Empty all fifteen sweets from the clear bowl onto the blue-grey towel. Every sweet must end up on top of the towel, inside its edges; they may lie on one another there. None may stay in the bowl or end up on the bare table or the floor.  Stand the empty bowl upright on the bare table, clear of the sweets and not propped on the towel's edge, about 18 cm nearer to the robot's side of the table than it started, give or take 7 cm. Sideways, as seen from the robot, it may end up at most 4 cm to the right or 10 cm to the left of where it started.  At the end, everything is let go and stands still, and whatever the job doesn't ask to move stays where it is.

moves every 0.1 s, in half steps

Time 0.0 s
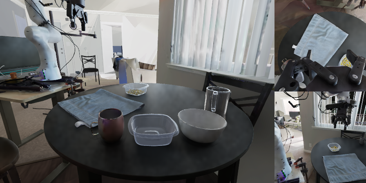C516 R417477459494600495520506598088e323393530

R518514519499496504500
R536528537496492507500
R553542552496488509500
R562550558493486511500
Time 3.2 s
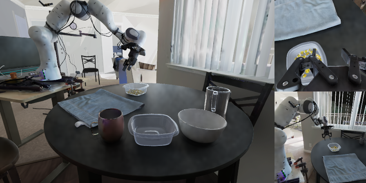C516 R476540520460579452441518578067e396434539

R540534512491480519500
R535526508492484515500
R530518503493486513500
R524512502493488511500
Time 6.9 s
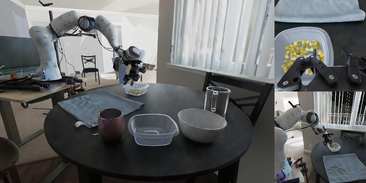C516 R479567514464568436420513559060e404456543

R498512501503500495460
R498512501503500495460
R496510501503502495460
R494504501503502497462
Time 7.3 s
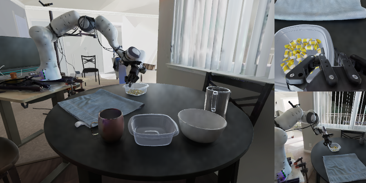C516 R479569514465569437420513558024e404456543

R496498501501502496472
R495492503500502498481
R497492503500502498483
R497494503500500500483
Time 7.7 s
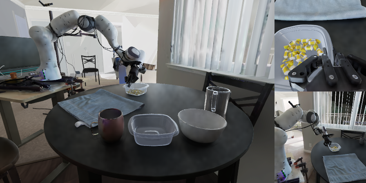C516 R479569514466570437420514559017e403455543

R497494503500500500483
R500496502
hold
hold
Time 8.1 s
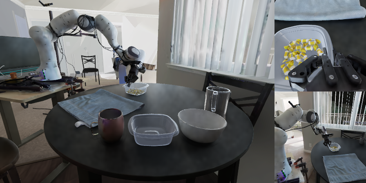C516 R479568514466570437420514559017e403453543

hold
R500486498
R500470498
R500446500
R498426500
R494428501
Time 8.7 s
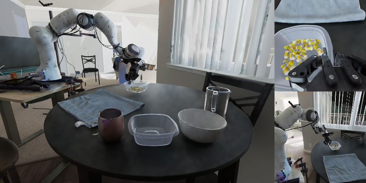C516 R480562514467571437421516559017e402450542

R490436500
R485460501501500506490
R485480501500500508490
R486492499500500508490
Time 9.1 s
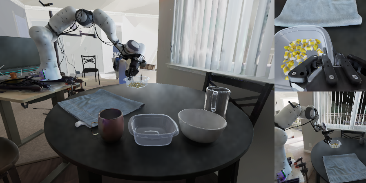C516 R480556514468571437421517559017e401446542

R488496499500500508490
R490496500500500508490
R492496500501500506490
R496496501503498507490
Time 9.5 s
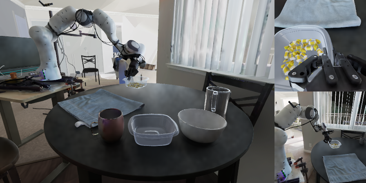C516 R479556514467570437421516559017e401446542

hold
hold
hold
R503498503
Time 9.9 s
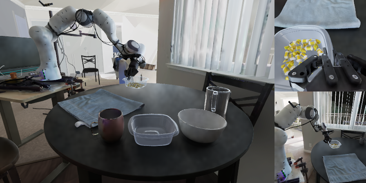C516 R479556514466569437420514558017e401446542

R503500503
hold
R500504502
R500504502
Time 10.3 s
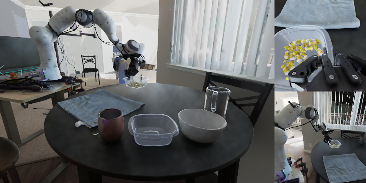C516 R479556514466570437420513559017e401446542

hold
hold
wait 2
R483496484505500495490
R467492467513500489490
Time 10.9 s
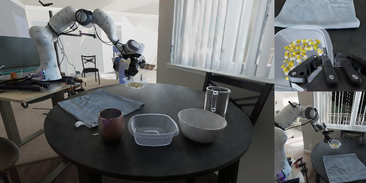C516 R479556513466571438420513559017e400444541

R446484450521500482490
R428474438528500478490
R428470450523500481490
R418464454525500479490
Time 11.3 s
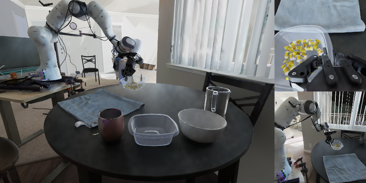C516 R474555504470578445422513561017e396434534

R415466461528498478490
R416470466528496478490
R411470458532496477490
R408470455535496473490
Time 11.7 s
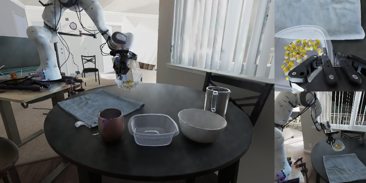C516 R465551495479588457424512563017e385420526

R418472464530498476490
R417474462533498473490
R416478464536496470490
R433484478529496474490
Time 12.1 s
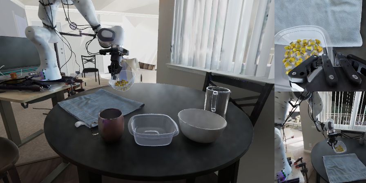C516 R456549487490596473425510566017e373411519

R431486471531496472490
R433488470534498471490
R434488468539496466490
R434488458539498464490
